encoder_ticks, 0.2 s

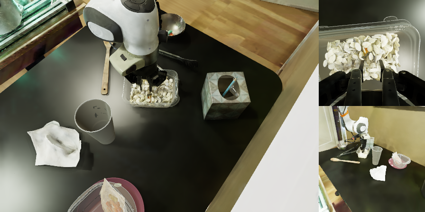R joints 16 38 0 -115 0 153 72, 572 166 59, 0 1 -100, -83 -55 0, 28. Camera 877 -109 723, -30 34 -89, 75 66 0
2232,2486,2045,743,2043,3784,2864,28

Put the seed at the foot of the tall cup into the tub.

2234,2451,2043,729,2042,3764,2866,28
